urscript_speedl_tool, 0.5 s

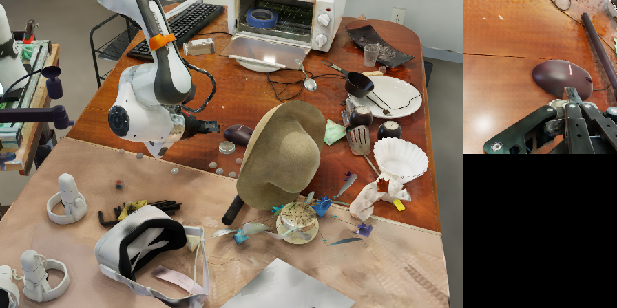R -44 939 1210, 60 53 60, 80 -41 -43, 0. Camera 1009, 0 65 76, 100 0 0

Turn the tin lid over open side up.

speedl(in_tool([-0.029, 0.010, 0.004, 0.09, 0.07, 0.56]), a=5)
rq_move(91)
